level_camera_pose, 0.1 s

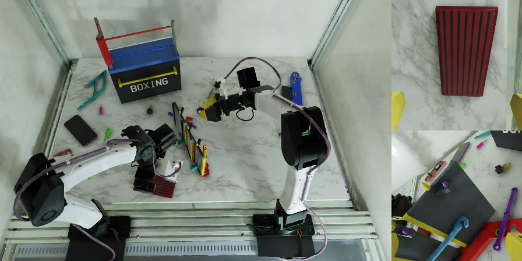R 33 784 538, -95 32 -6, 14 58 80, 93. L -139 854 323, 1 100 2, -20 2 -98, 92. Camera 946, 0 87 50, 100 -1 0
R508696385405532494514558580093 L465713331501600502480502402092

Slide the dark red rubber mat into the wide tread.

R508696385405532494514558580092 L464720329500600500479500402093
